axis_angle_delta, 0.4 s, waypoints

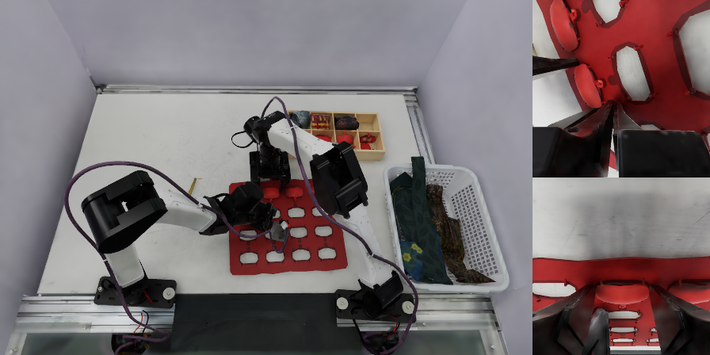R 324 -23 15, -2 -1 -100, 12 -99 1, 53. L 264 -4 17, 44 -57 -70, -72 25 -65, 0. Camera -184 -25 944, 51 1 -86, 5 -100 1

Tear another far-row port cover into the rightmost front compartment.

right position: -0.5 0.0 0.5; rotation: -0.65 0.76 0.02 2.7; gripper: 4.0
left position: -1.3 1.5 -2.2; rotation: 0.79 0.62 -0.01 5.4
